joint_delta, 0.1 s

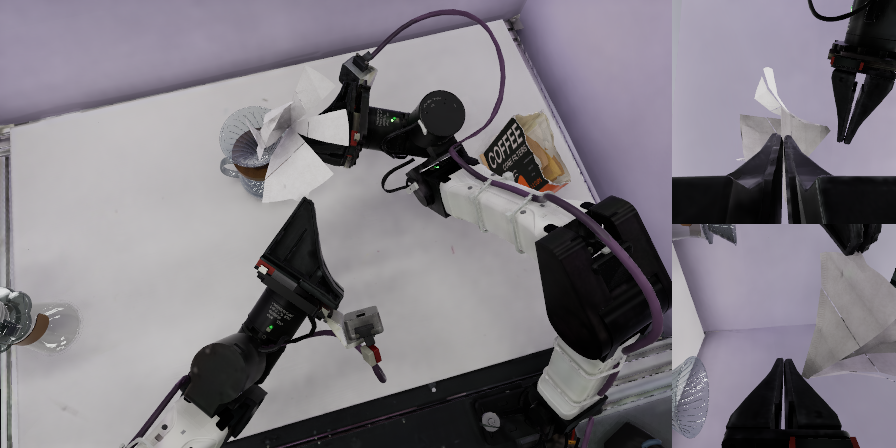R joints 15 116 72 58 -53 103, 429 -20 284, 33 93 16, -3 -16 99, 0. L joints -51 88 39 67 -1 100, 312 -16 321, 61 -73 30, 32 -12 -94, 0. Camera 138 -3 781, 31 -8 -95, -25 -97 0

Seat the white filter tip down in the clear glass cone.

R499499508502494497500 L500500500500500500499
